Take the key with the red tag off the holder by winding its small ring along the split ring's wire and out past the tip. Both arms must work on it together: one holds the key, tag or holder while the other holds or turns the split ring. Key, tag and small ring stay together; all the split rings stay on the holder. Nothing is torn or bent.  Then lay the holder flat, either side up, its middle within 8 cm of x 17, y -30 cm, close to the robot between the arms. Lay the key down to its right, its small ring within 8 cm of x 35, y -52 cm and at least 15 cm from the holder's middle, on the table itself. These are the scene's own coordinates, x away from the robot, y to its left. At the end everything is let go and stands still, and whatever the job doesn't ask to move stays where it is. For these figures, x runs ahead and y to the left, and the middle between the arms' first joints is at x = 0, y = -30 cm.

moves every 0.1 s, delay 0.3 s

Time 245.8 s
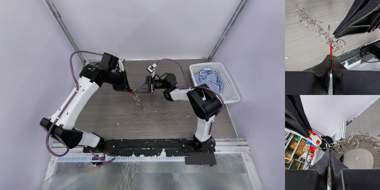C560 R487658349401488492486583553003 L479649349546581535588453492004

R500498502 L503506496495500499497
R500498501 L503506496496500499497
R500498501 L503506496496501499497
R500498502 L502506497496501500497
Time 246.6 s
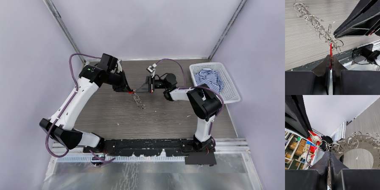C560 R487659349401488493486583554003 L479650349546582534587450502004

R499498501 L502504498
R500498501 L502503499
R499498501 L502503499
R500498501 L502503499
L501502500
L501502500
R499498501 L501502500
R499498500
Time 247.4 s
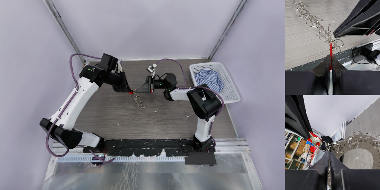C560 R487659349401488493486583554003 L479650349547582533586450502004

R499498500
R499498500
R499498500 L501502498496494498497
R499498500 L501503498492488495497
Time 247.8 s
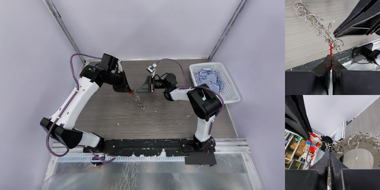C560 R487659349401488493486583553003 L479650349547582533586450502004

R499498500 L502504497489482493497
R499497500 L502504496487478491497
R499494500 L503502496487476490497
R499493499 L503499497488475489497
R499494499 L503496499489475489497
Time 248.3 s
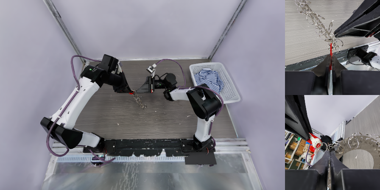C560 R487660349401489493487584553003 L479653348546583531584448514004

R499494499 L503496499489476490497
R499494499 L504496500489477490497
R500494499 L504496500490477490497
R500494499 L504497500490477490497
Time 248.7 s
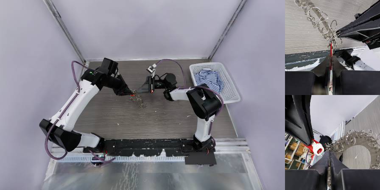C560 R487660349401489493487584553003 L479655346546584529574445540004

R500495499 L505497500490477490497
R500495499 L504496500493484493497
R499495499 L504496501497490495497
R500496499 L503496501501496497497
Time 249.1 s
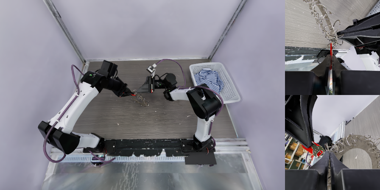C560 R487660349401488493487584553003 L479657345546584529558446561004

R500497499 L503496501502498498497
R500497499 L502496501504500499497
R500497499 L502495501504501499497
R500498499 L502495501504501500497
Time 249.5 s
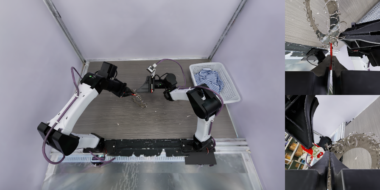C560 R487659350401488494486583553003 L479657344547584529548449572004

L501496502504501500497
L501497502503501500497
L500498502
R500502500 L500499503
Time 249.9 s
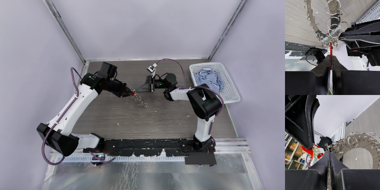C560 R487658350401487494486583554003 L479657344547583529547448571004

R500502500 L500499502
R500502500 L500499502
R500502500 L499499502
R500502500 L499500502
R500502500 L499500502
R500503500 L499500502
R500503500 L499500502
R500503499
R500503499
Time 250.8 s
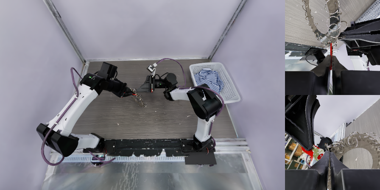C560 R487658350401487494486583555003 L480656344548582530547447570004

R500502499
R500503500499500501498 L500500501498495499497
R500503500499500502498 L502501501495490497497
R500503499499499504498 L503502501492486495497
R500503499499499505498 L504503502490483494497
R500505500499500505498 L504504502489482494497
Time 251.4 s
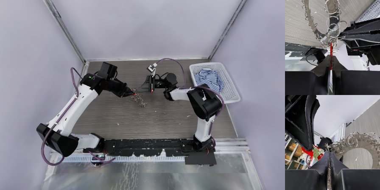C560 R487658350401487494486583554003 L480656344548582530548446570004

R500504500499500504498 L505503502489483494497
R501502500499501505498 L506502503490483494497
R501503500499501505498 L507501503490483493497
R500504501499501504498 L506502503492487495497
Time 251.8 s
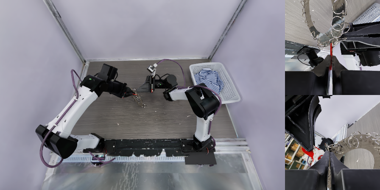C560 R487658350402483493482582554003 L480657343548582531536450578004

R500505501 L505502503494491496497
R500504501 L504502503496495497497
R499504501 L504502503497497498497
R499505500 L504502502497498498497
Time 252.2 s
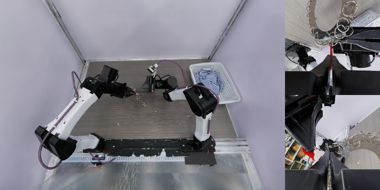C560 R488657350402480493479581554003 L481657343547582532524454585004

R499505500 L504502502497498499497
R499505500 L503502502
R499505500 L503502502
R499505499 L503502501
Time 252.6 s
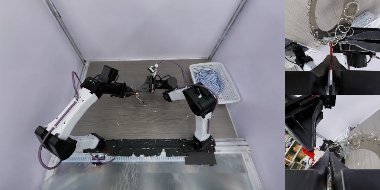C560 R488657350403478493478581555003 L481657343547582532521454587004

R499504499 L503501500
R499502498 L503500500
R499501498 L503499500
R499501498 L503499499
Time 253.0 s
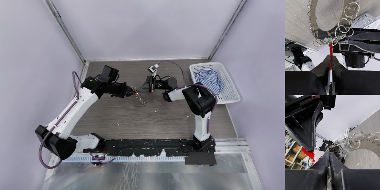C560 R488658350403478494478581554003 L481658343546583531519456588004

L502498499
L502498500
L502498500
L502498500
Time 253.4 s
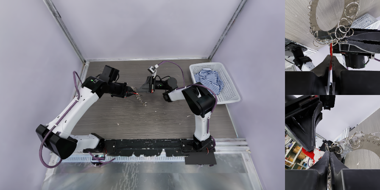C560 R488658350403478495479582554003 L481658343546583531519457588004

L502498500
L502497500
L502497500
R499499499500499498498 L498496499505507501497
R499499499500499497498 L495494500509514504497
R499498499501499495498 L493493500513520506497
R500497498502499494498 L491490501515524507497
R500495497503499495498 L490486501516526507497
R501494496504499495498 L489484501516526507497
R501496496503498496498 L489485502516526508497
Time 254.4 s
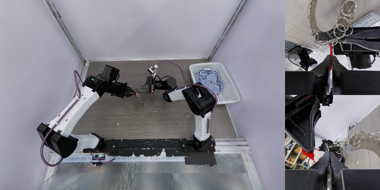C560 R487660351402481495482584551003 L481659344545584531529454584004

R501498495503497495498 L488486503517526509497
R502498495503497496498 L489487503517526509497
R502497495503497497498 L488487504516525509497
R503496494503496498498 L488486505517524508497
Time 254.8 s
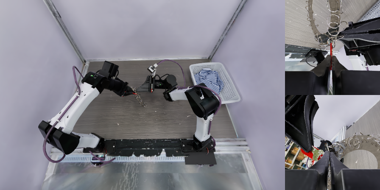C560 R487659351401484497485584552003 L480657346546583530549448570004

R503496494503496499498 L488486505517524508497
R503496494503496499498 L488487504514517506497
R503497494503496500498 L488488504510510504497
R503498495503496500498 L489489504507504502497
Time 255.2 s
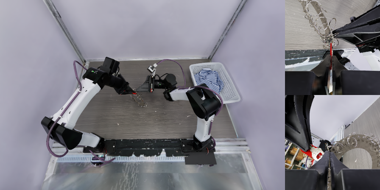C560 R487659351401487498488585552003 L481655348547584529570445546004

R502498496502496500498 L489490505505501502497
R502498497 L489491506505499501497
R501498499 L488491507505498502497
L489492507505498501497
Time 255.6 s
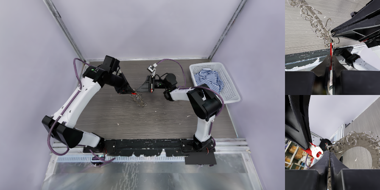C560 R487659350401488496487584553003 L481654348548583527577445533004

L490493506504497501497
L492495505504497501497
L494496503503498501497
L496497502502498501497
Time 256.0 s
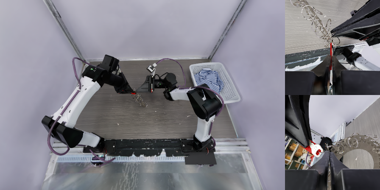C560 R487658350401488494486583554003 L481653347549583527577445531004

L497498502
L497499502
L498499502
L499499501
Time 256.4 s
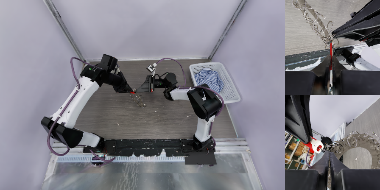C560 R487658350401487493486583554003 L480652348548583529577444531004

R500502500
R500502500
R500502500
R500502501
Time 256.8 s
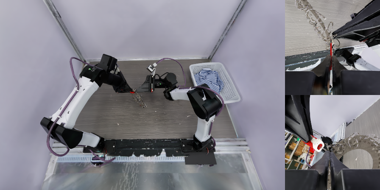C560 R487658350401487493486583554003 L479651349548583530577444531004

R500502501
R500502501
R500502500
R500502500
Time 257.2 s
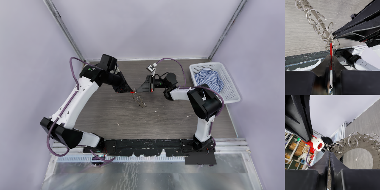C560 R487658350401487493486583554003 L479651349547583531577444531004

R500502500
R500502500
R500502500
R500502500
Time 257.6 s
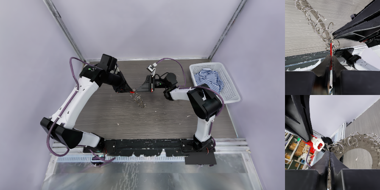C560 R487658350401487493486583554003 L479651349547583531577444531004

R500502500
R500502500
R500502500
hold
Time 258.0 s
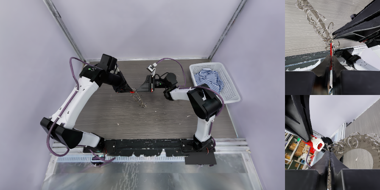C560 R487658350401487493486583554003 L479651349547583531577444531004

R500502500
R500502500
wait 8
L499498502502503501497
L498496504503506502497
L498495505504507503497
L500495506506511504497
R500502499 L502496507507513504497
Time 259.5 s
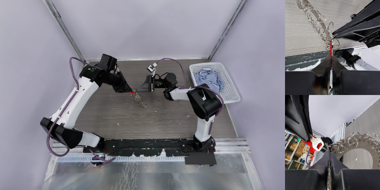C560 R487658350401487494486583554003 L479651349547583531577445531004

R500503499 L503496507509515505497
R500503499 L504496507510516505497
R501503499 L504497506508513504497
R501503499 L504499505505510502497
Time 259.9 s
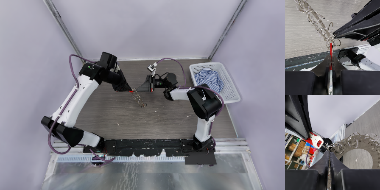C560 R487657350401486494485582555003 L478649350546583531581447523004

R500503499 L505500504503507501497
R500502498 L505500503502505500497
R500502498 L505500503502504500497
R501502499 L505500503502504500497
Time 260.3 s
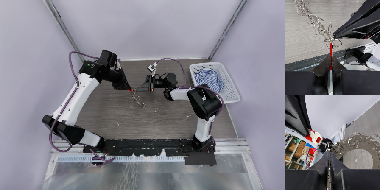C560 R487657350401486495486583555003 L478648351546583532585448514004

L505499503502503499497
L505499503502503499497
L504498502
L504498502
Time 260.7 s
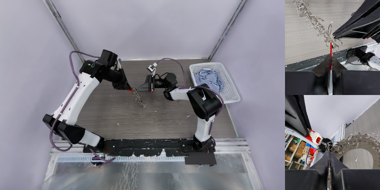C560 R487658351401487495486583554003 L478649351545583531585449511004

L503498502
L503498502
L503498502
L503498502
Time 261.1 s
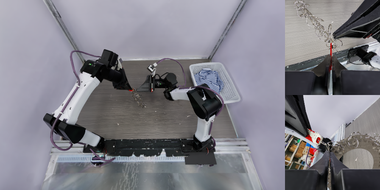C560 R487658351401487495486583553003 L479649352546584531586450509004

L503498502
L502498502
L502498502
L502498502
L502498502
L502499502
L501499501
L501499501
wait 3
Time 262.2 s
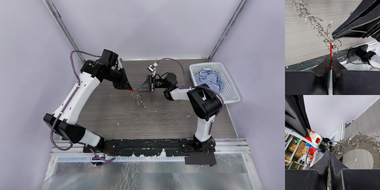C560 R488658351401487495486583554003 L479648352546583531586449508004

hold
L503501500501502501497
L505503499503504502497
L507504498504507503497
L508505498505508504497
L506505499504506503497
R498499501 L505504500503504502497
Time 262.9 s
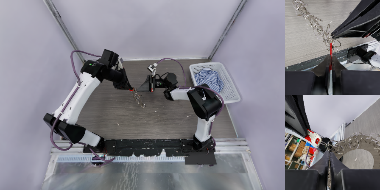C560 R488658350401487494486583554003 L480648351547583531586449507004

R498498501 L503503501502502501497
R498498502 L503504501
R498499501 L503503502
R498498501 L503503501
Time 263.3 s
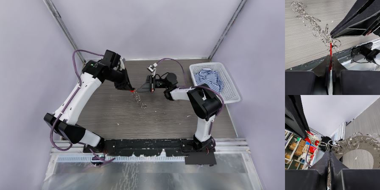C560 R488658350401488493486583554003 L481649351546583531587451501004

R498499501 L503503501
R498499500 L502503501
R499498500 L502502501
R499497500 L502501501
R499496500
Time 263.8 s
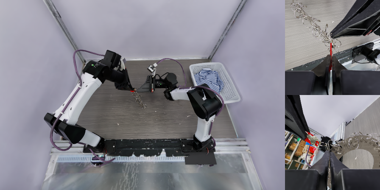C560 R488659350401488494486583554003 L482649351546583531588452500004

R499496499
R499496499
R499497499
R499497499501500501514 L501500500502503499497
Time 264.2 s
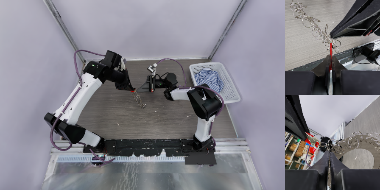C560 R488659350401488494487584553003 L482649351546583531588452499004

R499497499501500501514 L502499500504505499497
R505497499502500500512 L502499499507509500497
R513498503 L491506492506509505497
R519499505505501498500 L489505490509511505497
R523498505507501497500 L487505487510513506497
R524494506510502496500 L485505487512515507497
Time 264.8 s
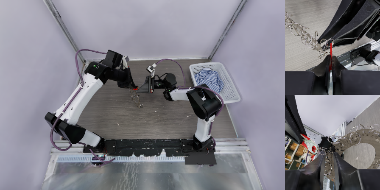C560 R487659349401488493486584553015 L486647354551578535585448492004

R523490506513502495500 L484507487513515508497
R522489507515502493500 L483513485513516510497
R520491507516502492500 L482515485514516511497
R518493508514502492500 L481516486512514512497
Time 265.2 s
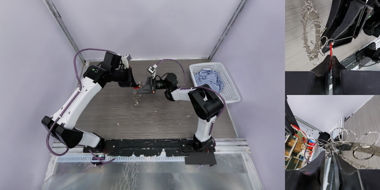C560 R490660348401492491488582556016 L489644355559570541581449471004

R515492510514502493500 L481516488510511512497
R513491511513502495500 L481517489508509512497
R513491511512503495500 L481518489507507512497
R513490510512503495500 L480519489506506513497
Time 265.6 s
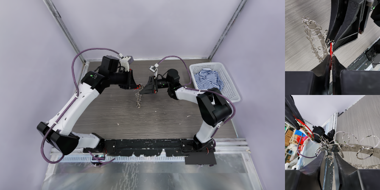C560 R492659347401499490493576564016 L490643353564563544576456451004

R513487510512503495500 L480518489506506513497
R512485511513503496500 L480518490506506513497
R512486511513503496500 L479519491506505512497
R511488511516503494500 L479520490509507514497
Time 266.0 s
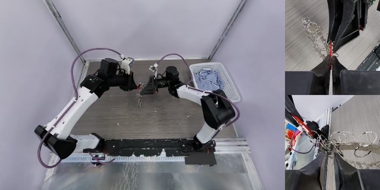C560 R493660347401507489497570571016 L491642352568557546570467437004

R511487511518503492500 L480520490513509515497
R510485511520503491500 L481519490516510516497
R509485508521503490500 L481520491517511517497
R507488505520502490500 L480520493517509518497
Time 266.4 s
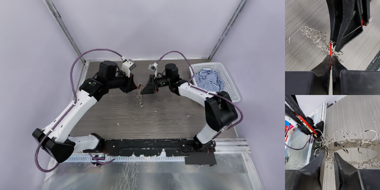C560 R494659347401513489500563578016 L491641351570553548565479427004

R505490504519502490500 L480521496516508518497
R504490505518502491500 L480522497514507519497
R504489506517502492500 L480522498512506521497
R503487507516502493500 L480523498510504521497
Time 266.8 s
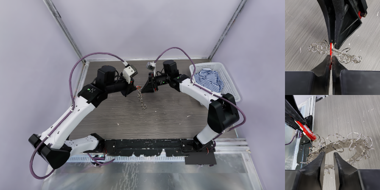C560 R494658348403523492504551586016 L491640348574547549557497418004

R502486507514502495500 L479524498509503521497
R500486507512502497500 L477525499506501519497
R499487508510503498500 L476525499504499519497
R500486509508503500500 L477525499501497517497
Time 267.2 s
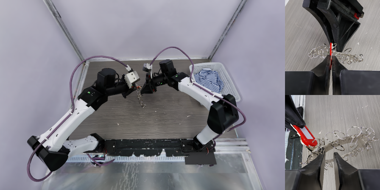C560 R492659347406534494508537592016 L493639346576543549545519413004

R502484510506503501500 L478525499498496515497
R504484511505503502500 L477525498496495513497
R505483510505502502500 L477526499495494513497
R505483510505502503500 L477526498494494512497
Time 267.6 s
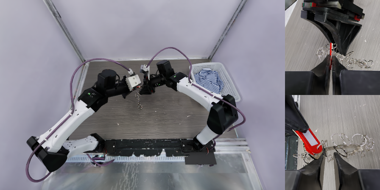C560 R491660346408538496509532594016 L493639345576543549539531413004

R505483509505502503500 L477526498494493512497
R504485509504502503500 L478526497493494511497
R504487507503502502500 L480524496492495510497
R504489506503501502500 L484522494492496509497
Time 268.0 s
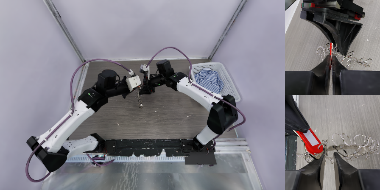C560 R491660347408539497509531595016 L493639346576543549538533414004

R503493503 L488518493492497507497
R502498500 L492514493494499505497
R500502499 L495510494495500503497
R500503498 L498506496497500501497
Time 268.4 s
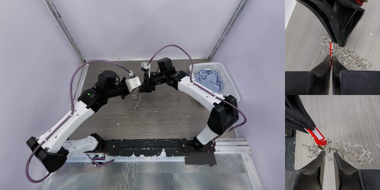C560 R491656349407537499510528595016 L490642346571547552539535415004

R500504499 L499502498
R500503499 L501500499
R500503499 L502499499
R500503499 L502499499
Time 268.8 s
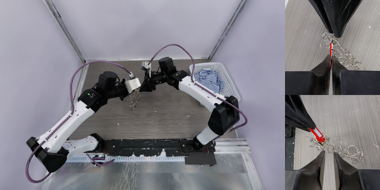C560 R491655349407536500510527596016 L488646345568553551539533414004

R500503498 L502499500
R500503499 L502498500
R500503499 L502498500
R500503499 L502498500
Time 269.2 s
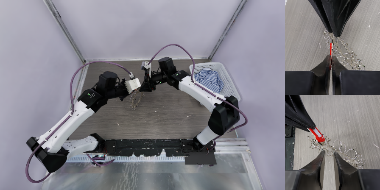C560 R491655349407536500510526596016 L488647345568553550539532414004

R500503499 L502498500
R500503499 L502498500
R500503499 L502498501
R500503499 L502498501
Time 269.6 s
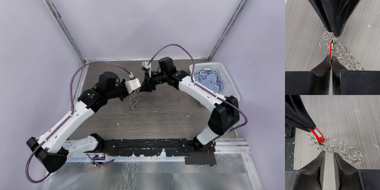C560 R491655349407536499510527596016 L488647345568553550539532414004

R500503499 L501498501
R500503500
R500503500
R500503500
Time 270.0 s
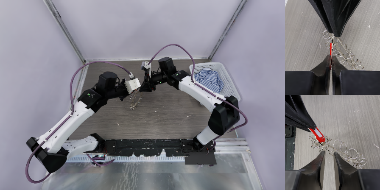C560 R491655349407536499509527596016 L488646345568553551539533414004

R500503500
R500503500
R500503500
R500503500
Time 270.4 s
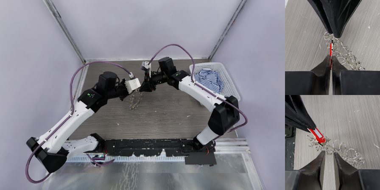C560 R491655349407536499509527596016 L488646345569552550539532414004

R500503500
R500503500
R500502500
hold
